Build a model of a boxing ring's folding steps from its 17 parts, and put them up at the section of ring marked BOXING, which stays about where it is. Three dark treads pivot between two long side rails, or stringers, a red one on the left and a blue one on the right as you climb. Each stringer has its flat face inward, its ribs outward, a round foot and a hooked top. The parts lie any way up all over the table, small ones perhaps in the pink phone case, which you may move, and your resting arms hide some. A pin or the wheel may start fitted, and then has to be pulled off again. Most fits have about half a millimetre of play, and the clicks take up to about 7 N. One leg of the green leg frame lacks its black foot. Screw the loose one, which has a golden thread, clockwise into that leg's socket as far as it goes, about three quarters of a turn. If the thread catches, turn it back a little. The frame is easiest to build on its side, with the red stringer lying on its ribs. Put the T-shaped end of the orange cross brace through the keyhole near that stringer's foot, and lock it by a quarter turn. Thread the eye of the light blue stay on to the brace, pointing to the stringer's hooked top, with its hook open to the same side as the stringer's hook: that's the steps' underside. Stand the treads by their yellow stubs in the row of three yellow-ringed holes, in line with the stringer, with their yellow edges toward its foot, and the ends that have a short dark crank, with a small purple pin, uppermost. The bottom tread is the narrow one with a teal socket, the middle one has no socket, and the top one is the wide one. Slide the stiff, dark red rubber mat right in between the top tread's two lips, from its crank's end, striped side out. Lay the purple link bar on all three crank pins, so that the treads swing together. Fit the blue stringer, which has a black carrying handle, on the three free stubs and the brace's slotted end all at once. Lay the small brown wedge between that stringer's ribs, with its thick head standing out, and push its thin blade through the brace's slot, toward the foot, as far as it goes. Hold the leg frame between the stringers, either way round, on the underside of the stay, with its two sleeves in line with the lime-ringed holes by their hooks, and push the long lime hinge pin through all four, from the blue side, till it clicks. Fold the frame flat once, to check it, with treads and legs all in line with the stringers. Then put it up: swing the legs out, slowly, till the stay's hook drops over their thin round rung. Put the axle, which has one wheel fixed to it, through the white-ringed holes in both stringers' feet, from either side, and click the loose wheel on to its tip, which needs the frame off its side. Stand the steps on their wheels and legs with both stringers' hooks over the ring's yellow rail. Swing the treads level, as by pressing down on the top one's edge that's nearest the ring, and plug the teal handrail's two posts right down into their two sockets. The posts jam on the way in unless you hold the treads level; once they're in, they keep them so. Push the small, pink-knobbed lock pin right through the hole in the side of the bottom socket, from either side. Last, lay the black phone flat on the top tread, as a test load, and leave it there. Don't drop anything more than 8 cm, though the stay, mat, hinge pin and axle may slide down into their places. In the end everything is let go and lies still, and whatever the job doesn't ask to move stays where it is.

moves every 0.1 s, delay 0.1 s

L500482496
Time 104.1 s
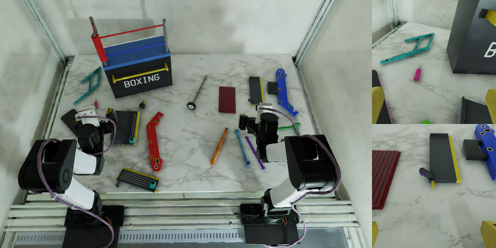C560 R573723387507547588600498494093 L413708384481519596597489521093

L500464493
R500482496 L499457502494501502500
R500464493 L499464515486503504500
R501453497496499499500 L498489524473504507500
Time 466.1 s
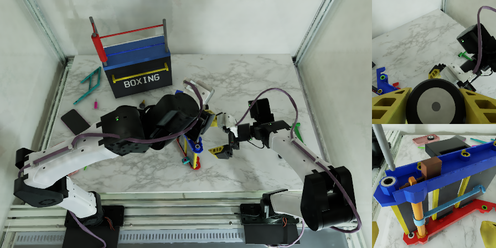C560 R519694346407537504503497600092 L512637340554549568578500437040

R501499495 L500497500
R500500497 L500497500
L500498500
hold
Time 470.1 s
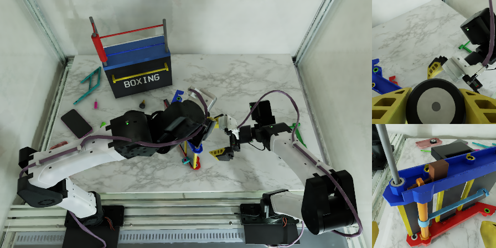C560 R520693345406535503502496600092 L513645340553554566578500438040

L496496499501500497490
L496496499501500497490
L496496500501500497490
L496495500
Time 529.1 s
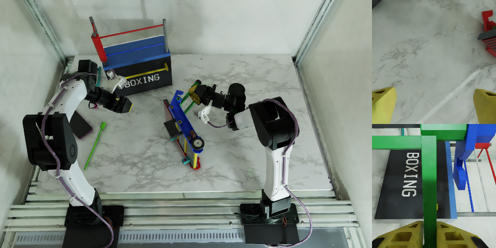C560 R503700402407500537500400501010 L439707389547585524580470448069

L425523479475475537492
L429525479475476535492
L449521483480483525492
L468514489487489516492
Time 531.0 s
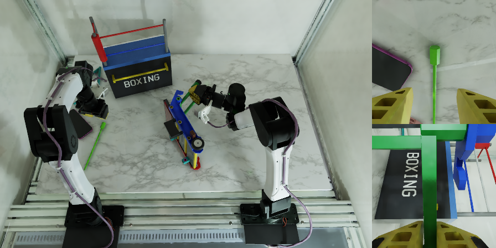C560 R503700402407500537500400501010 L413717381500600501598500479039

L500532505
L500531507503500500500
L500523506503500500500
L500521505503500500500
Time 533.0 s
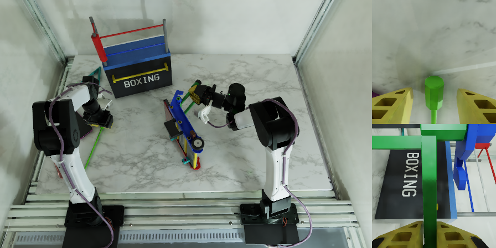C560 R503700402407500537500400501010 L413735382500600502598500479039

hold
hold
L501501498
hold
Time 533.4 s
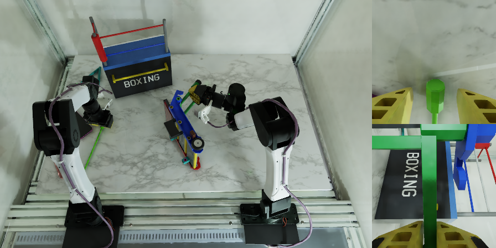C560 R503700402407500537500400501010 L413735382500600503598501479039

L501500499500500499461
L501499500500500499460
L500499500500500499484
L500499500500500500487
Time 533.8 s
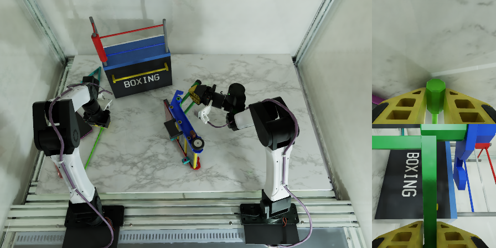C560 R503700402407500537500400501010 L413736382500600503598500479014

L500499500500500500487
L500499501500500500487
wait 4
L500488501
L500477501
L501458502502500499490
L502440502503500498490
L511427507512501493490
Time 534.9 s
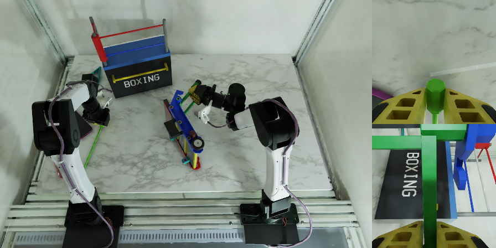C560 R503700402407500537500400501010 L413732383500600503598500479014

L519418511520502488490
L527415513527504483490
L532415517531506481490
L535415520533508480490
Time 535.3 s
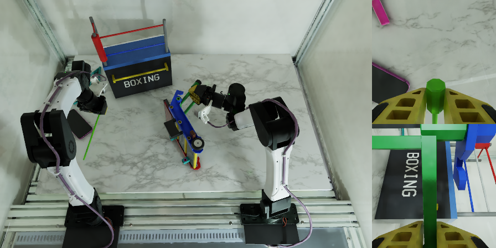C560 R503700402407500537500400501010 L416712387508598521598496478014

L537413522536509480490
L539410522538511480490
L540406521539512480490
L543403516540514481490
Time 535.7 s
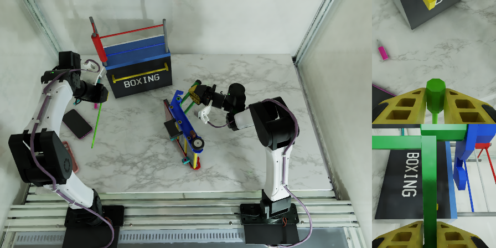C560 R503700402407500537500400501010 L425690391525585547595488470014

L545402513540515481490
L548400507540517482490
L552399502539519483490
L557401496538521484490
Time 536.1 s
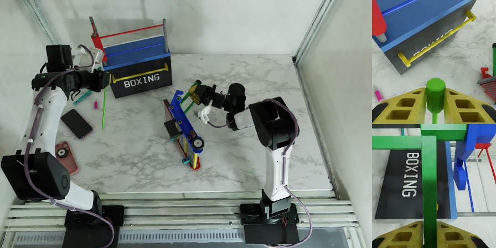C560 R503700402407500537500400501010 L434667395542561567589486457014

L559402492537522484490
L563403487536523484490
L566404483536524484490
L572410479533525485490
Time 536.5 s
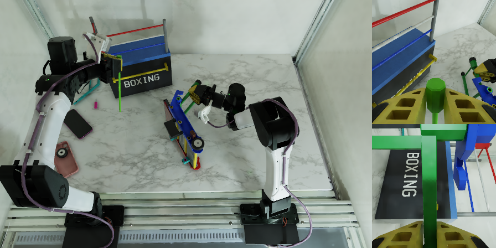C560 R503700402407500537500400501010 L448650395559539571580487441014

L575414477531526486490
L578425476527525487490
L579437479524524488490
L574461482518521490490
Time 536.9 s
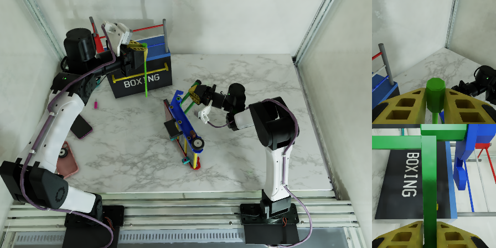C560 R503700402407500537500400501010 L475632390580515558560493420014

L567475483514518492490
L542482487512511493490
L521482491512506493490
L505484494512502494490
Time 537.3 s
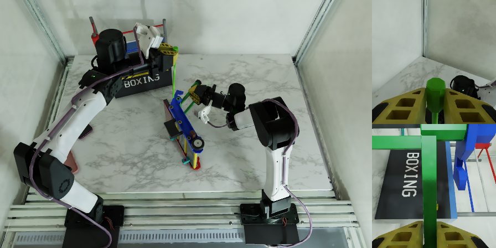C560 R503700402407500537500400501010 L495633386589510544545495411014

L501493495510501495490
L500491494508501496490
L500484493509501495490
L499476493510501495490
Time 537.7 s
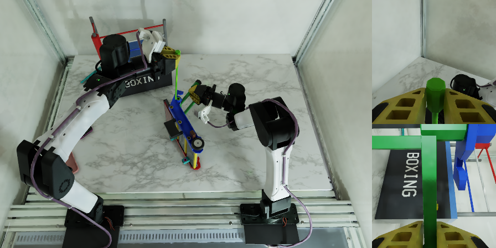C560 R503700402407500537500400501010 L496637387590509544544495410014

L499476492509501495490
L499478492509501496490
L499478492508501496490
L499480492508501496490
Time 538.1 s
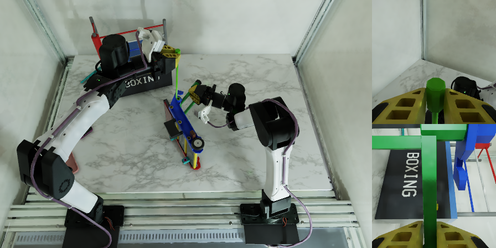C560 R503700402407500537500400501010 L496636387590507544544497410014

L499483492506501497490
L499486493505501498490
L500491496503501499490
L500498498
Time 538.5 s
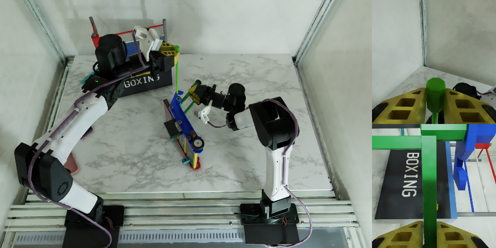C560 R503700402407500537500400501010 L495631386590501544544501410014

L501501500
L501502500
L501502500
L501502500
L501502500
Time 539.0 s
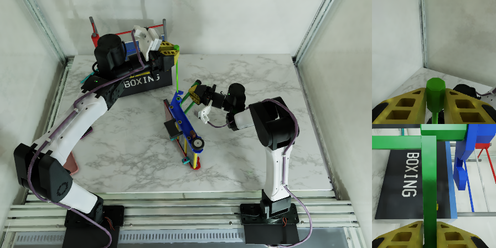C560 R503700402407500537500400501010 L495630385590501544544501410014

L501502501
L500502501
L500502501
L500502501
L501502501500500499490
L501503501502500499490
L500508501
L500512501500500499490
L500511501
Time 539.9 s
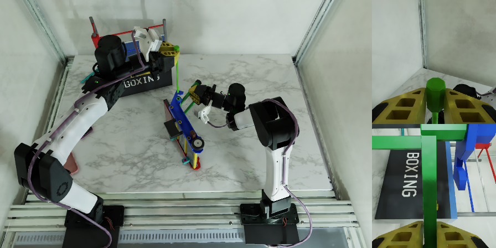C560 R503700402407500537500400501010 L495632385590501543543501410014

L500507500
L500506500
L500505500
L500506500500500499490
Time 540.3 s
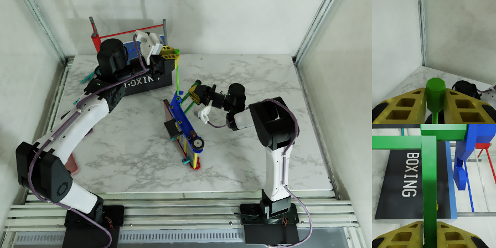C560 R503700402407500537500400501010 L495635385590501543543501410014

L500506499499500500490
L500507499
L499506499
L499504500
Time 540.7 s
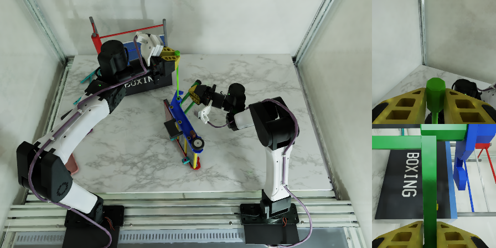C560 R503700402407500537500400501010 L495636385590501543543501410014

L499503499
L500502499
L500502499
hold
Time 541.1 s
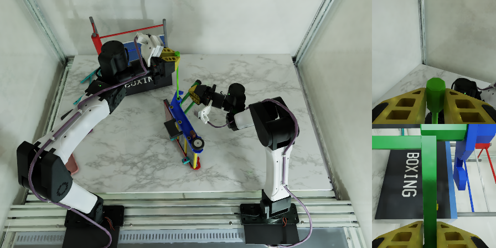C560 R503700402407500537500400501010 L495637385590502543543500410014

hold
L499498499
L499497499
L500497499
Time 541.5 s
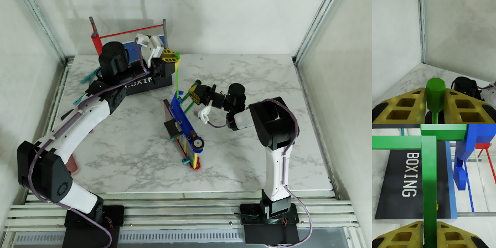C560 R503700402407500537500400501010 L495638385590502543543500410014

L500498499
L500498499
hold
hold
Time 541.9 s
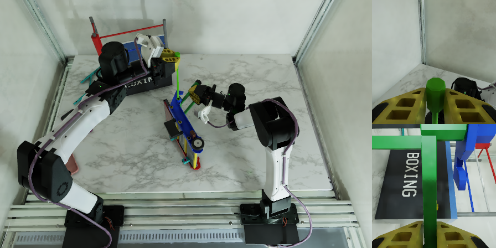C560 R503700402407500537500400501010 L495637385590502543543500410014

hold
L500500500501500499490
L500501500
L500502500
L500503500
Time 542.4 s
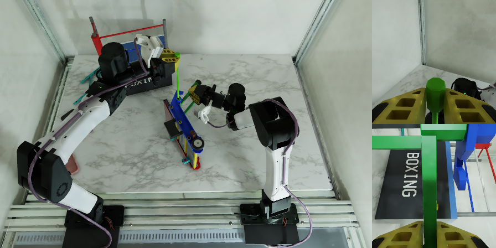C560 R503700402407500537500400501010 L495637385590501543543500410014

L500503500
L500504500
L500504500
L500506500
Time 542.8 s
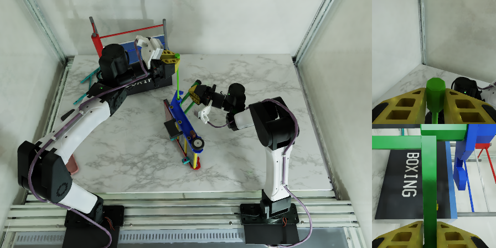C560 R503700402407500537500400501010 L495639385590501543543500410014

L500507500499500500490
L500505500
hold
hold
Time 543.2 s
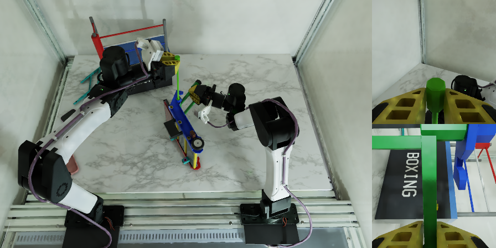C560 R503700402407500537500400501010 L495640385590501543543500410014

hold
L500502500501500500490
L500503500
L500505501
L500506501
L500506500
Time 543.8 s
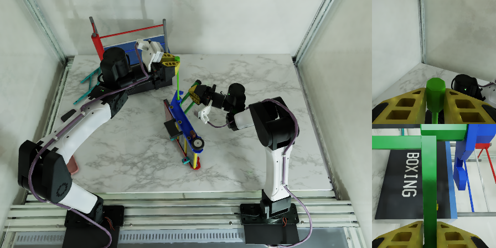C560 R503700402407500537500400501010 L495642385590501543543500410014

L500505500
L500504501502500500490
L500504501
L500506501
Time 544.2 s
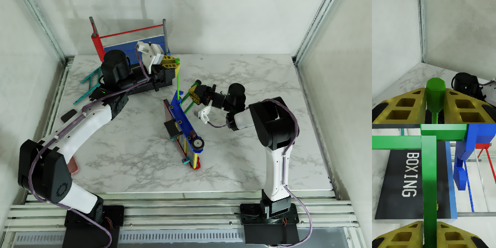C560 R503700402407500537500400501010 L495643385590501543543500410014

L500507501500500500490
L500508501
L500509502499499501490
L500508502
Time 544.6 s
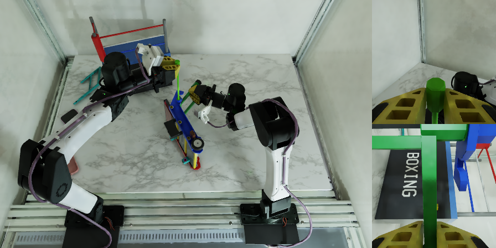C560 R503700402407500537500400501010 L495644385590500543543500410014

L501508503
L500508503
L500508504
L500508504
L500507503
L500507503
L500506503
L501506503
L501506503
L501506502
L500505503
L500505502
L500505502
L501505502
L501505502
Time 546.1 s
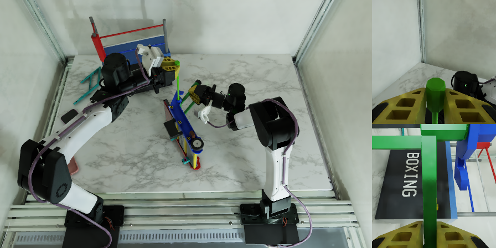C560 R503700402407500537500400501010 L495645385590500543543500410014

L500504502
L499502501
hold
hold
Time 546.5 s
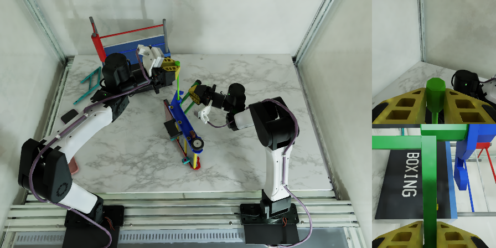C560 R503700402407500537500400501010 L495646385590501543543500410014

L500501500499500500535
L500501500499500500535
L500500500500500500525
L500497500
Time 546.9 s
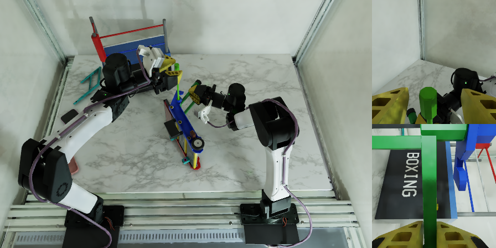C560 R503700402407500537500400501010 L495647385590502543543498410047

L500496500
L500496500
L500496500
L500496500
L500496500
L500496500
L500496500
L500496500
L500497500
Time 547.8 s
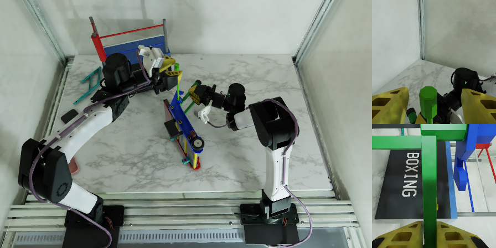C560 R503700402407500537500400501010 L495647385590502543543499410047

L500498500
hold
hold
hold
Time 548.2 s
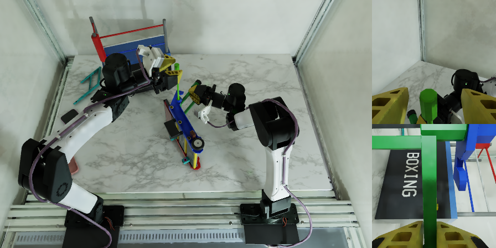C560 R503700402407500537500400501010 L495646385590501543543499410047

hold
hold
R500501500
R499501501501500499491
hold
R499500501
R499499501
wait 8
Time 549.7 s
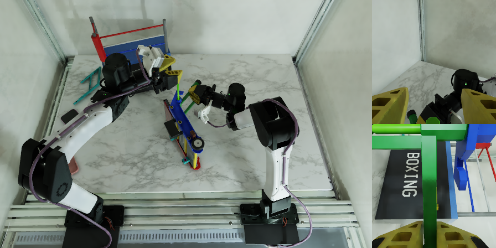C560 R503700402407501537500400501010 L495646385590501543543499410047

hold
hold
hold
hold
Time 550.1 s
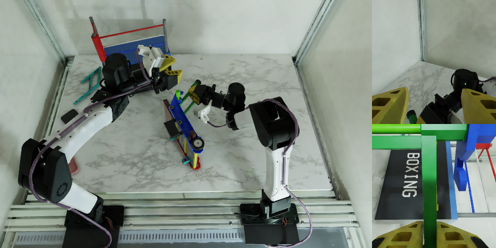C560 R503700402407501537499400501010 L495646385590501543543499410047

hold
L500512501495497508460
L500524501489494515460
L500535501484491522473
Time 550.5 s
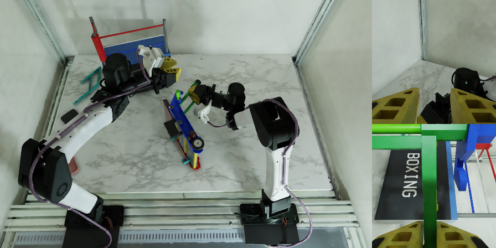C560 R503700402407501536499400501010 L495648385590505544544499410017

L500535500482490526493
L498540499480489530500
L496549500477487533500
L493555499476487534500
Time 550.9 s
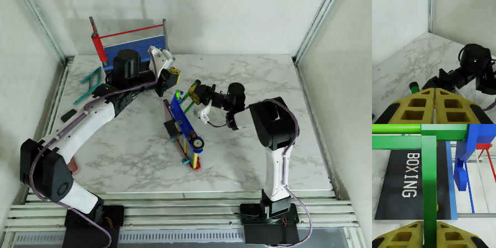C560 R503700402407501536499400501010 L497657386581531549553496415000

L491556497476487533500
L488539495483491524500
L488522494489494515500
L489507493495497508500
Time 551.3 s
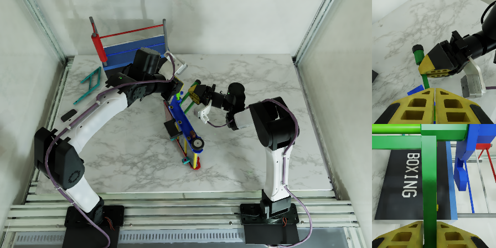C560 R503700402407501536499400501010 L497672387563561548563495423000

L495496496498499504500
L498492497
L500491498
L501493498
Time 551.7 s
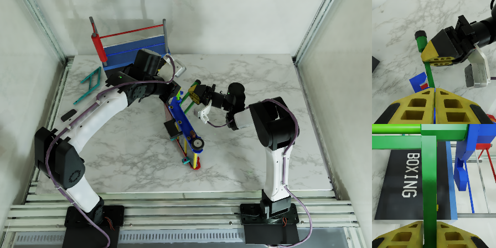C560 R503700402407501536499400501010 L495674386559566547565496424000

L501498498
L501500498
hold
hold
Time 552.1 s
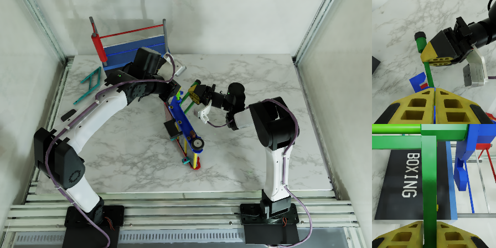C560 R503700402407501536499400501010 L495673386559566546565496424000

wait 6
L502501503502500498500
L503503506504500497500
L503509505503500498500
L501516503
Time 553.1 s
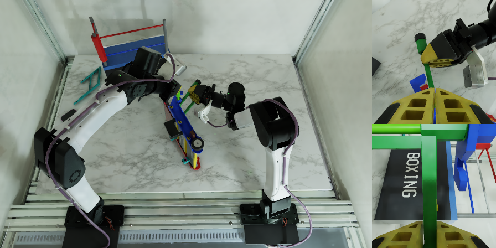C560 R503700402407501536499400501010 L495673386559565547565497424000

L500518501
L499516500
L500510501
L499511500
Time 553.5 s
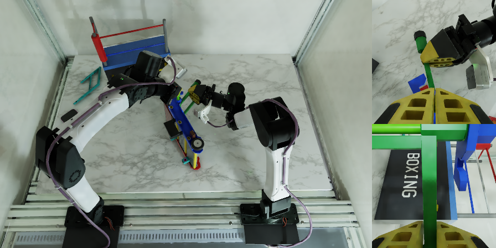C560 R503700402407501536499400501010 L496676387559565548565497424000

L498514498
L497516497
L496519495498500502500
L494521493496500502500
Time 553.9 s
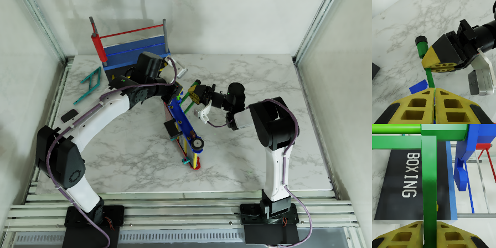C560 R503700402407501536499400501010 L496677388561562549565498424000

L493524491495500503500
L493523490495500503500
L492523490494499504500
L492523489494500504500
